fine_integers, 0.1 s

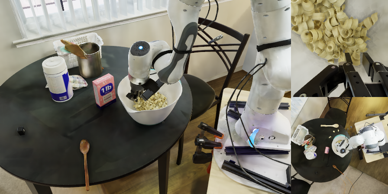R 514 -42 76, 15 -29 -94, 39 90 -22, 24. Camera 185 801 839, 25 -72 -64, -95 -32 0
51369,-4191,7610,5475,28563,-3880,2437

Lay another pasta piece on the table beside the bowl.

52127,-4528,6174,5481,28520,-3925,2472
